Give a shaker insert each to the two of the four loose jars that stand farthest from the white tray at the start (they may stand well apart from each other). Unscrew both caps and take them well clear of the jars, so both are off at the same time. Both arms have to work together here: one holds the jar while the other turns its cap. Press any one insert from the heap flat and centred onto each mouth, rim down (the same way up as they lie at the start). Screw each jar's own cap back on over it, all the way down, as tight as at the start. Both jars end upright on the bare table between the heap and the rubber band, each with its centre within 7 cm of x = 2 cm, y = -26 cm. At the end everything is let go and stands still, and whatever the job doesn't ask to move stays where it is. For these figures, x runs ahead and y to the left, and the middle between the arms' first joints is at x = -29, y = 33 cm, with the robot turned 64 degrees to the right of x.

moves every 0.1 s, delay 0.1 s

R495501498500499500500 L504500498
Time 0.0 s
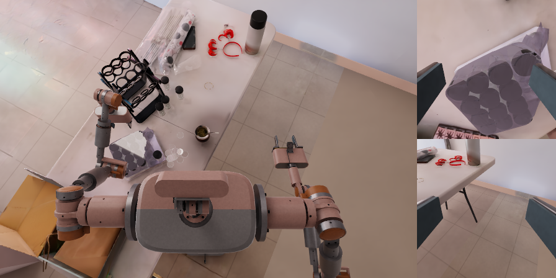C571 R590792350499534594600501500078e603769198 L387797368499600496600501499078e379775309

R491501498501498500500 L507499495501500501500
R488502497501497500500 L509499494
R487503497501497500500 L510499493501499501500
R487503497501497500500 L510499494
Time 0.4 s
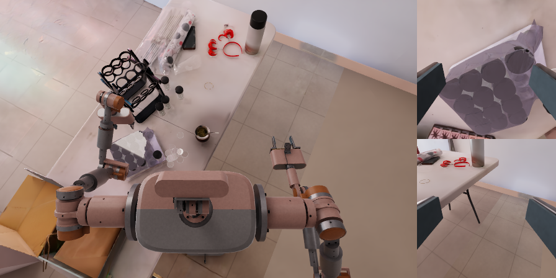C571 R585793349496533594600502504078e603768197 L391797366499600497600501501078e382777307

R487503496501497500500 L510499494501500501500
R491502498 L507499495
R491502498501498500500 L507499495501500501500
R488502497502497500500 L509499494
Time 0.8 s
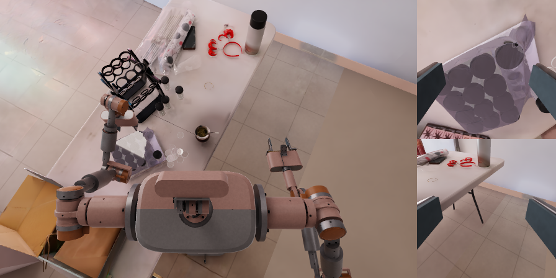C571 R581793347493531595600502507078e603767195 L396797363499600499600501502078e385778306

R487503496501497500500 L510499493502500501500
R488503497501497500500 L510499494
R488503497501497500500 L510499493501500501500e499502497
R487503496501497500500e498499498 L510499493501499501500e498502497
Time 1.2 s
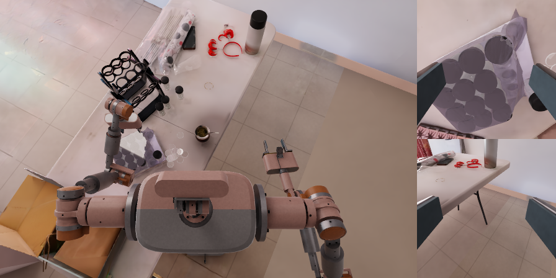C571 R575795345489530595599503511078e604766194 L401797360499600501600501503078e387780303

R487503496501497501500e497499498 L509499494
R487503497501498502500 L509499495501500501500
R487503497501498501500 L510499496502500501500
R487503497501497500500 L510500496
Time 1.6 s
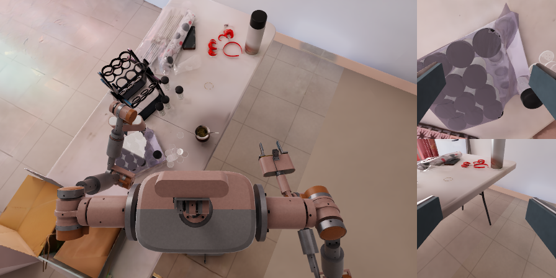C571 R570796343485529595599503515078e604765193 L405797358498600503600502504078e389781302

R487503496501497500500 L510500496501499501500
R487503496502497500500 L510499497e497500499
R487503497502497500500 L510499497502500501500e495500500
R487503497501497500500 L509499497
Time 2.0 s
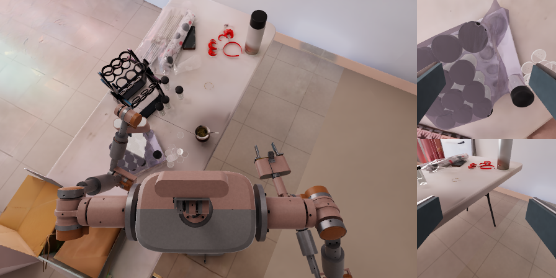C571 R564797341481527594598504519078e604765193 L411797356498600504600502506078e391781301

R489502497 L508500497501500501500
R489503497501497500500 L507500499502499501500
R488503497501497500500 L508500502
R487503497501497500500 L509500503501500501500e495498505
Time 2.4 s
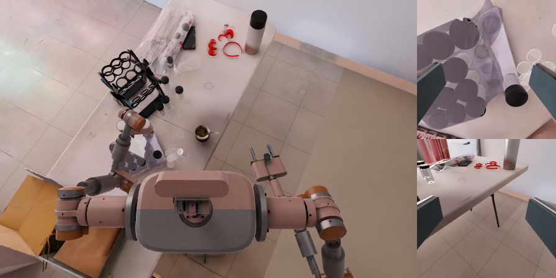C571 R559798338477526594597504523078e605764192 L415797355497600507600502507078e391782300

R487502497501497500500 L508499503502500502500e493497505
R487503496501497500500 L507499503502500502500
R487503496502497500500 L508500503502499501500
R487503496502497500500 L508500503
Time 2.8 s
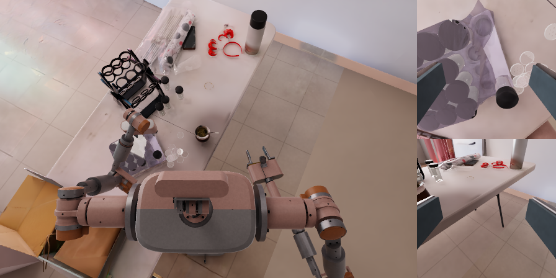C571 R553799336473525593596505526078e606764192 L419796356497599510600502509078e392781301

R489503497 L507500502502500501500
R489503497501497500500 L507500505502499502500e494497507
R488503497501497500500 L507500508502499502500e492495510
R487503497501497500500 L506500510
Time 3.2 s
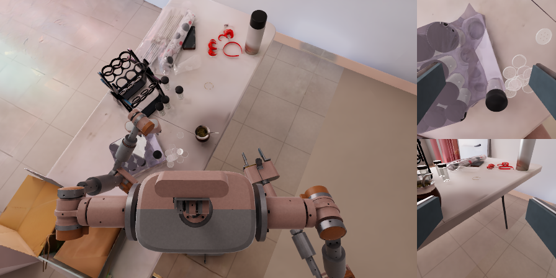C571 R549800334470524593595504529078e607764193 L423797357496599512599502511078e393781302

R487503497501497500500 L506500509502500501500
R487503497501497500500 L506500509502499501500
R487503497502497500500 L507500509502499502500
R487503497502497500500 L507500510502499502500e494494510
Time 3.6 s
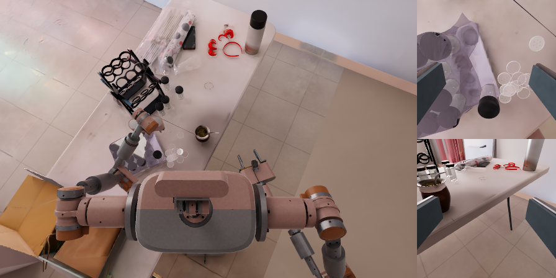C571 R542801332466522592594505534078e607765194 L427797361495599515599503512078e393779305

R489503497 L506500509502499501500e491494510
R489503497501497500500 L504500510502500502500
R488503497501497500500 L505500511502499502500
R487503496501497500500 L506500512503499501500
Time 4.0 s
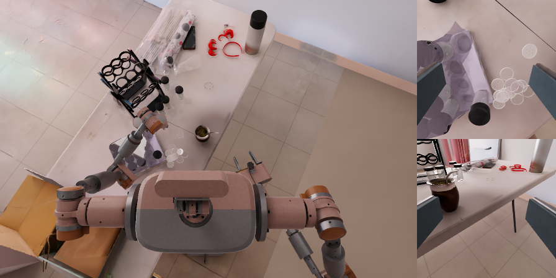C571 R537803330463521590593505537078e608766195 L430797365494598517599503514078e392778308

R487503496501497500500 L506501512503499501500e495494510
R487503497502497500500 L506501512e494492512
R487503497502497500500 L505500512502500502500
R487504497501497500500 L505500512503499502500
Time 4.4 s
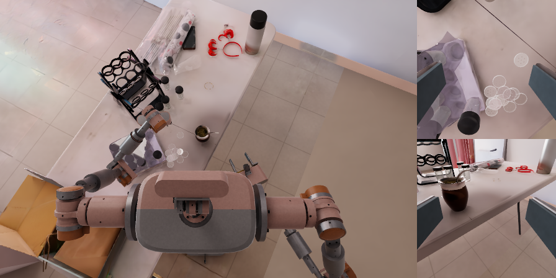C571 R531804328459519589591505541078e608767196 L434797370494598520599503516078e392776311

R489503497501497500500 L504500511502499502500
R489503497 L505500511502499501495e496492511
R488504497501497500500 L506500512502499501495e494491512
R487503497502497500500 L505500513502499502500
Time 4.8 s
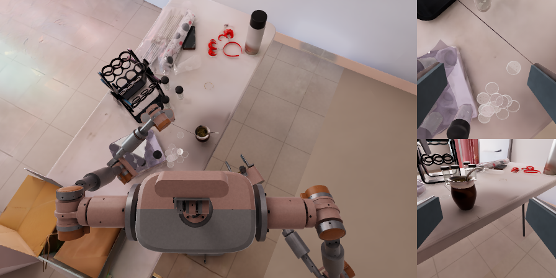C571 R526805326456518588590505544078e608768197 L438797374494597524598502518074e393774314

R487503497502497499500 L505500513502499502500
R487504497501497500500 L505501512503499502500
R487503497501497500500 L506501512503499502500e496491511
R487503497501497500500 L506500512502499502500e495489513
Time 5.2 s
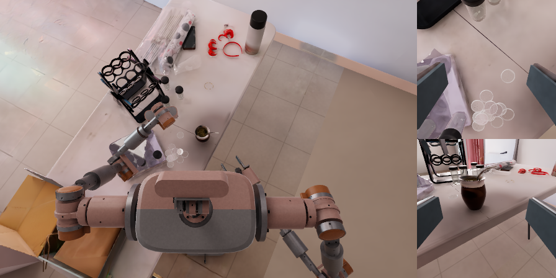C571 R521806324452516586588504548078e608770199 L442798379492596527598502520073e394771317

R489503498 L503499512
R489503499502497500500 L503500512502499501500
R487503499502497500500 L505501512503499501500
R487504499501497500500 L505501513503499502500
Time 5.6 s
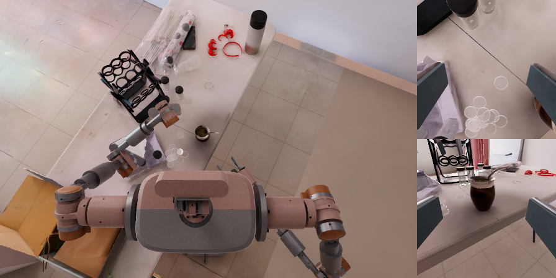C571 R515807322449514585586504551078e607771201 L445798383491595529598502522073e394769320

R487504499501497500500 L505500513502499502500e500491510
R487503500502497500500 L505500513502499501500e499490511
R487504500502497500500 L505500514503499502500
R487504500501497500500 L504501513503498502500
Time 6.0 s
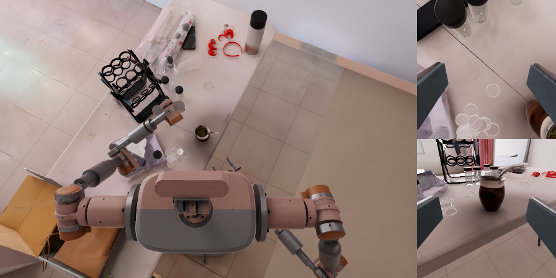C571 R510808321445513583584503555078e607773204 L448798388490594532597502524073e396766323

R489503500 L503500510
R489503501501498500500 L502500511502499501495
R488504502502497500500 L502501513502499501495
R487504503502497500500 L502501514502499502500
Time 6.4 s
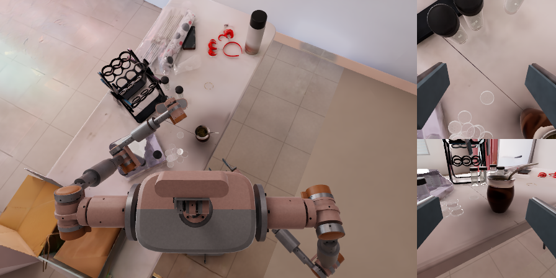C571 R504809321442511581582503558078e605776207 L451799392489593534597502525069e398764324

R486504503501497500500 L502501514502499502500e501491509
R486504503501497500500 L502502514503499502500e500491509
R487504502502497499500 L501502515503499502500
R487504502502497499500 L501502514502499502500
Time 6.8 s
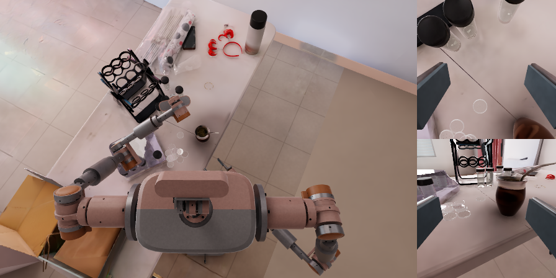C571 R499811321439510579579503561078e604778211 L454800398488592537596502527069e400762327

R490503503 L501500511
R490503504501498500495 L500501512502499501500
R489504504501497500495 L499502514503498501500
R488504505502497500500 L498503515502498502500
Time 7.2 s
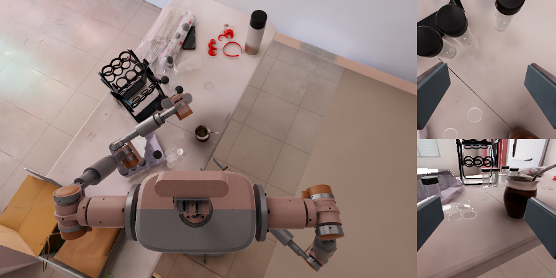C571 R494811322437509577577502563076e603780214 L455800402487591539596501529069e402760328

R487504505 L498503516502499502500
R487504505501498500500 L499502516503499501500
R487503505501497500500 L498502515502498501500
R488504506502497500500 L498502515502498502500
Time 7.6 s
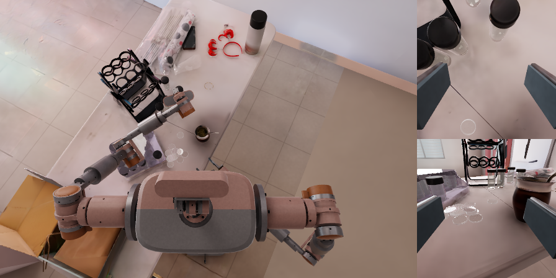C571 R489813323434508575575502566075e601783218 L456802407486590542595501530069e404759329

R492503505 L498501511
R494503504501499499492 L497502511502499502500
R493502504501498499492 L496503514
R492503504 L495503515502499501500
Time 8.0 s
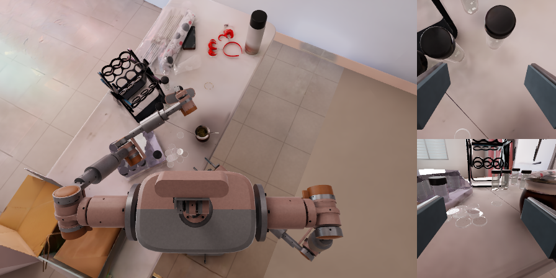C571 R485813324432507573574502568070e599785222 L457803412485589544595501532069e406757330

R492503505501498500500 L496503515
R492503504 L496503515502499502500
R494503504501499500500 L496502514502499502500
R494503504501498500500 L495502512502499502500
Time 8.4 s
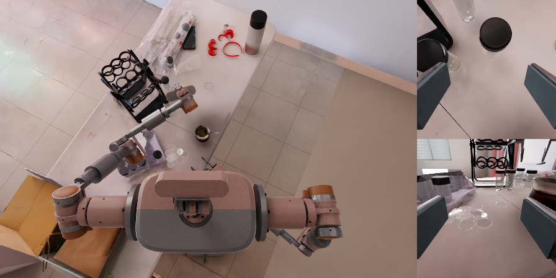C571 R481814324431506572572502569068e598786226 L457805418484587546594500533069e408755332

R496502504 L495502510
R497502504501499499492 L496502510501499501495
R498502503501499499492 L496501510502499501495
R498502503 L495501509
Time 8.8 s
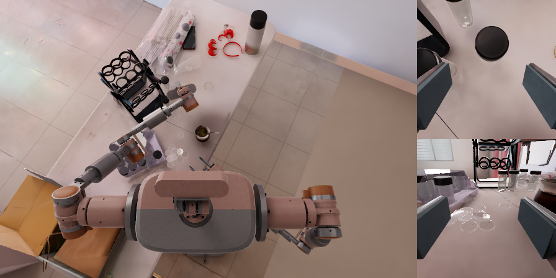C571 R479815325429505570571501571062e597787228 L458806422483586548594499535065e409753332

R498502503 L495501508
R499502503 L495500508501499501500
R499502503 L496500507
R499502503 L496501506
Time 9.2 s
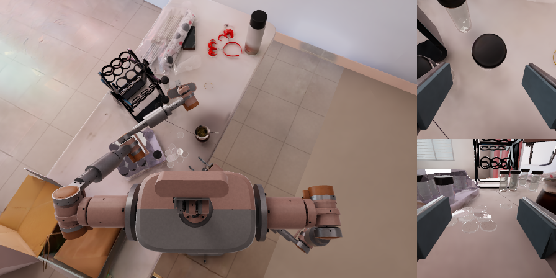C571 R478815325429505570570501571062e597787228 L458806424483586548594499535065e410752333

R499501503 L495500506
R500501503 L495500506501499502500
R500502503 L496500506
R500502503 L496500505e497495504
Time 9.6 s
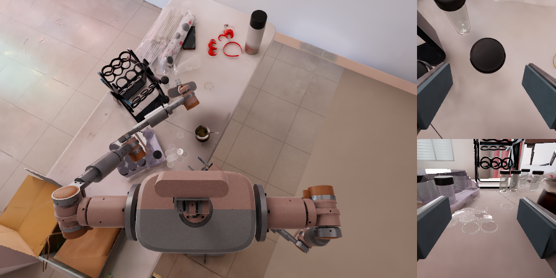C571 R477815325429505570570501571062e596788229 L458807426482585549593499536065e411751334

R500501503501499500500 L495500505e496495504
R501501503 L495499505
R501501503 L495500504
R501502502 L495499504501500501500
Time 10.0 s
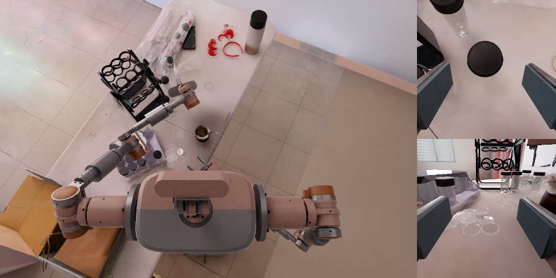C571 R476815325428504570570501572062e596788230 L458807427482585549593499536065e411750334

R501501502 L495500504
R501501502 L495500504
L496499504501499501500
L495499504
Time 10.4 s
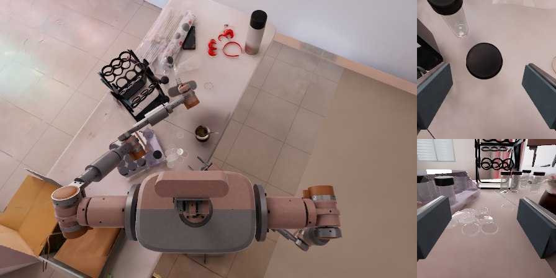C571 R476815326428505570570501572062e596788230 L457807428482585550593499537065e411750335

L495500505
L495500505
L496499504
L496500503
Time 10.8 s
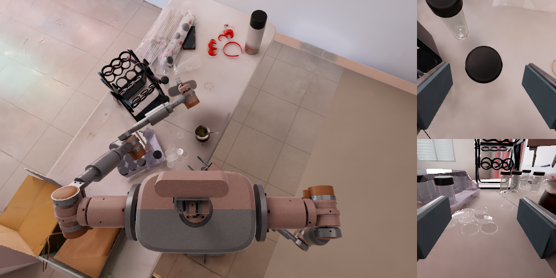C571 R477815326428505570570501572062e596788230 L458808429482585550593499537065e412749335

L495499503
L495499502
L495499502
L495499502
L497499501
hold
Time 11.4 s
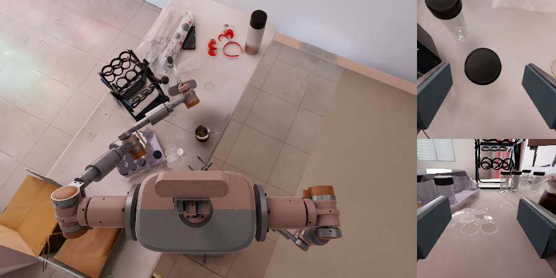C571 R477815326428505570570501572062e596788230 L457807429481585550593499537065e412749335

hold
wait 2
L498505504
L495509507
L494511507
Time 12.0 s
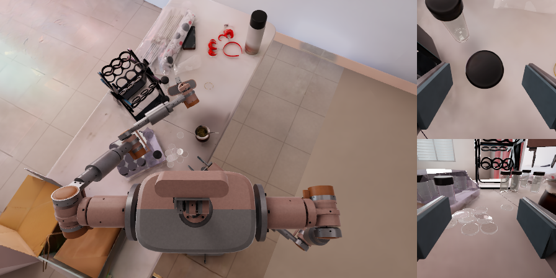C571 R477815326428505570570501572062e596788230 L456809431481584550593499537065e412748335

L494511507
L496508506
L498509503501500501495
L500512500501500500495
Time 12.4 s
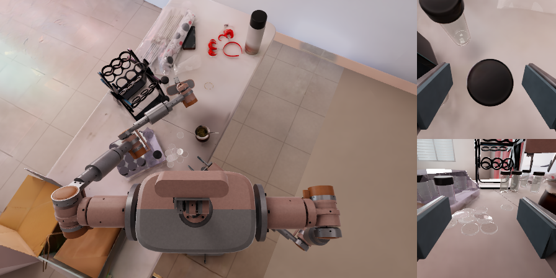C571 R477815326428505570570501572062e596788230 L454813433480584551593499537061e412748335

L500514499
L500511499
L500505499499500500460
L501501500499500500460
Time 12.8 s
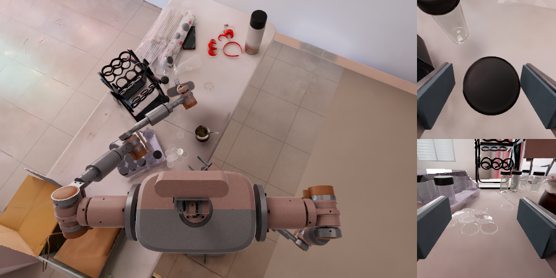C571 R477815326428505570570501572062e596788230 L454817433481584551593499537044e413749335

L500500500500500500460
L500501500500500500460
L500501500500500500460
L501494499
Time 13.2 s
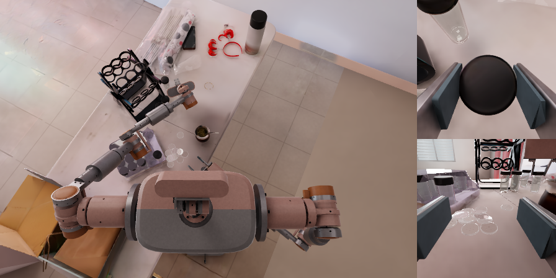C571 R477815326428505570570501572062e596788230 L454817433481584551593500536043e412749335

L500488499
L504479480500508500490
L508472460500517500490
L509471451500519499490
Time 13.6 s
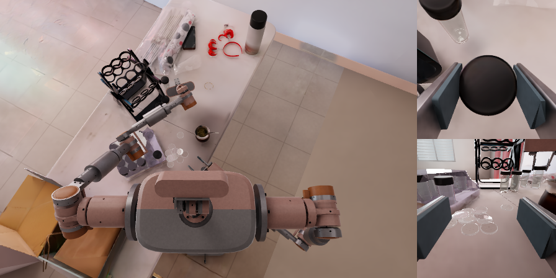C571 R477815326428505570570501572062e596788230 L456809425487584552597500525043e405753333

L508471450501519499490
L504483471501511500490e484518486
L501496492e501510491
hold
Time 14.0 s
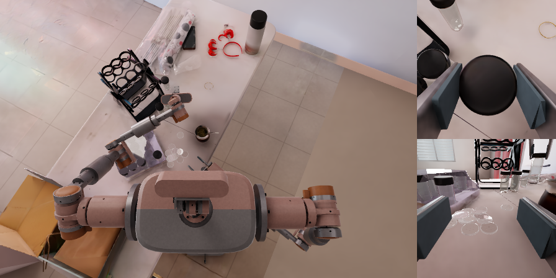C571 R477815326428505570570501572062e596788230 L457801412496584554600500508043e394761328

hold
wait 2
L498502497e497503497
L494508489500503500490e489510491
L488516477500506500490e479519481
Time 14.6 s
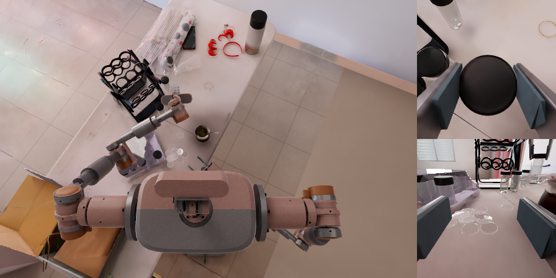C571 R477815326428505570570501572062e596788230 L457802411497584554600500507043e392764325

L482521466500508500490e470525471
L479523456499509500490e465528464
L477522448499510500490e461527458
L476518443500510500490e459524453
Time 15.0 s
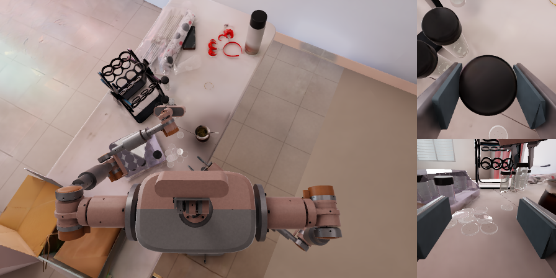C571 R477815326428505570570501572062e596788230 L448811394503584554600500494043e379773312

L477513442500510500490e460520452
L480508445499510500490e464514455
L483503452499508499490e469509461
L487500462500506499490e475505469
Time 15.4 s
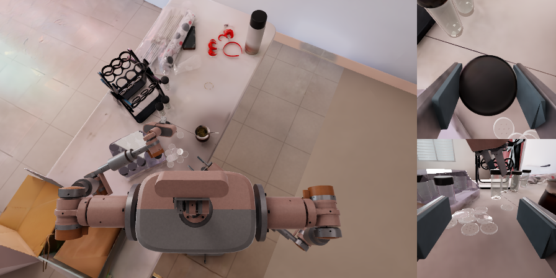C571 R477815326428505570570501572062e596788230 L440814375510584553598500481043e366780297

L492500476500504499490e485502481
L497500490e494500493
L499500498
hold
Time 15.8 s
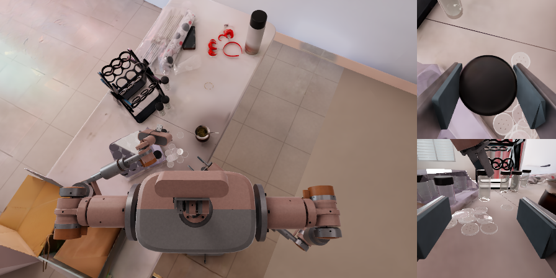C571 R477815326428505570570501572062e596788231 L437814366514584553597499476043e360781289

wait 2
R498502503e497501503
R490507512e489504512
R480514524e478508525
R470516534499500501500e468509536
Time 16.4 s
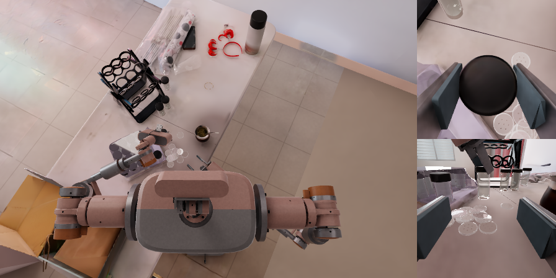C571 R473819331428505570570500572062e591789237 L437814366514584553597499476043e360781289

R461517541e460508545
R455514545500499501500e454504551
R451510546500497501500e452499554
R450505544501497500500e452493554
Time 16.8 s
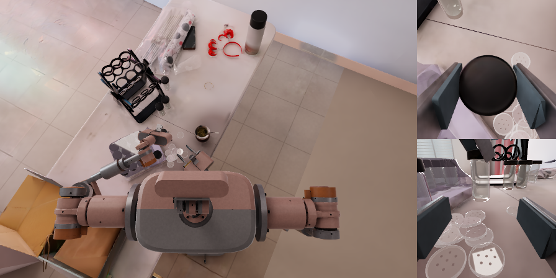C571 R458825346428505569569503572062e577791252 L437814366514584553597499476043e360781289

R452500540501497499500e453488551
R456497534501497499500e458485544
R464495527502497499500e464484536
R473495520e473486527
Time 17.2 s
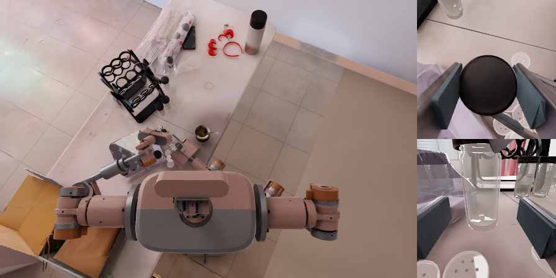C571 R440826362425505566566502575062e560787272 L437814366514584553597499476043e360781289

R484496512e484491516
R493498504e494496506
R498499501
hold
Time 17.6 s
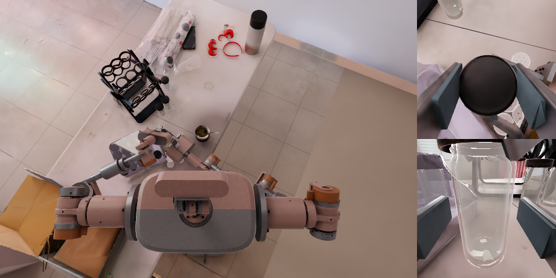C571 R434825366424505565565501576062e554784278 L437814366514584553597499476043e360781289

hold
hold
R500500500500499499489 L500501500
R500500500500499499489 L500503500
L500504500e512509487
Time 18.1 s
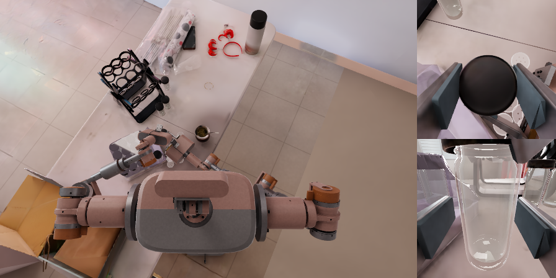C571 R434825366423505564564500577054e554784279 L437814366514584553597499476043e360781289

L500503500e516511484
L500503499
L500503500
L500503500
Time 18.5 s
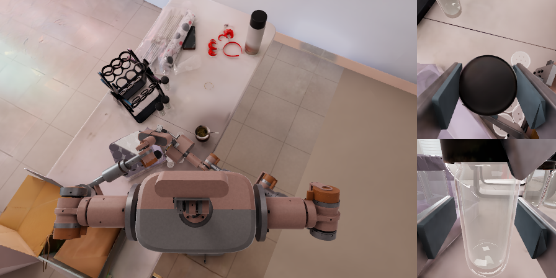C571 R434825366423505564564500577052e554784279 L437815366514584553597499476043e364784284

L500503500e511507489
L499503500e513508487
L500503500
L500503500
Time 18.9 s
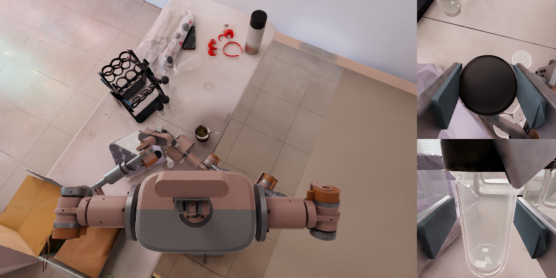C571 R434825366423505564564500577052e554784279 L437816366514584553597499476043e366785281

L500502500
L500502500500500501514
L500501500500500501514e506503496
L500500500500500500508e505503496
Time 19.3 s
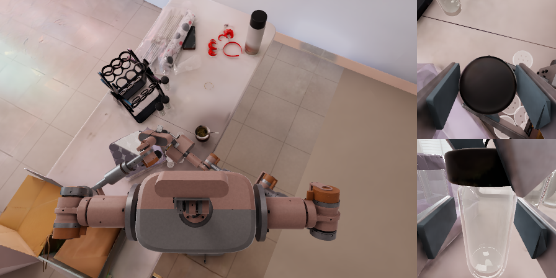C571 R434825366423505564564500577052e554784279 L438816366514584553597500475059e366786281

hold
hold
hold
hold
R500500500500500500460 L500501499492501502500
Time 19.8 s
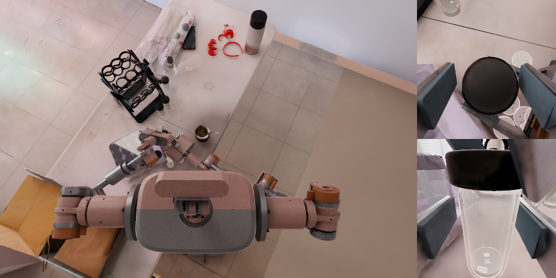C571 R434825366423505564564500577052e554784279 L437817366514584553597499476057e369786283

R500500500500500500460 L499501498484502505500
R500500500500500500462 L500498501482503505500
R500500500500500500462 L501498501482503505500
R500500500500500500462 L500498501482503505500
